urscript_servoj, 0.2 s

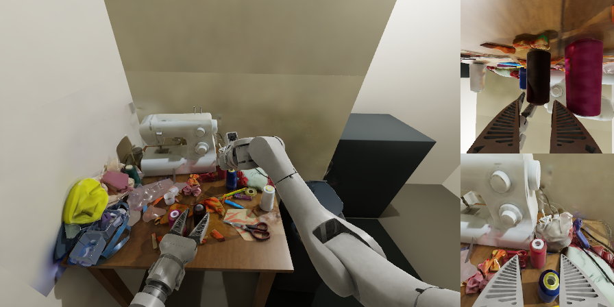R joints -18 1 -27 -89 39 -66 -35, 719 38 143, 72 19 -66, 26 -96 1, 75. L joints 32 66 93 -118 153 34 -61, 458 131 113, 97 -23 -12, 23 97 -1, 65. Base. Camera 50 23 661, 82 -1 -57, 0 -100 2
servoj([-0.3139, 0.0235, -0.4663, -1.5523, 0.6883, -1.1561, -0.6088]) # right
rq_move(96) # right
servoj([0.5616, 1.1523, 1.6153, -2.0553, 2.6659, 0.6009, -1.0665]) # left
rq_move(116) # left
set_base([0.000, 0.000, 0.0000])

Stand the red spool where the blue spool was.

servoj([-0.2951, 0.0268, -0.4686, -1.5299, 0.6890, -1.1613, -0.6040]) # right
rq_move(93) # right
servoj([0.6077, 1.1717, 1.5550, -2.0904, 2.6695, 0.5768, -1.0554]) # left
rq_move(115) # left
set_base([0.000, 0.000, -0.0004])
